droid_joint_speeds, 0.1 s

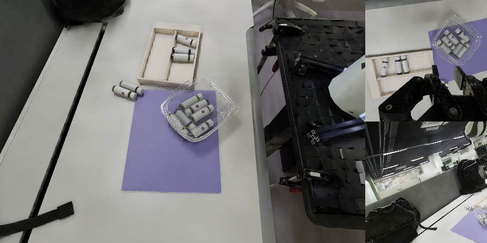R joints -3 -10 -15 -134 8 117 -12, 433 -107 326, -7 19 -98, 19 97 17, 33. Camera 452 351 566, 3 -45 -89, -100 -7 0

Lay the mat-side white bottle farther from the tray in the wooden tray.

[0.09, 0.33, 0.14, 0.11, -0.12, 0.29, 0.33, 0.64]
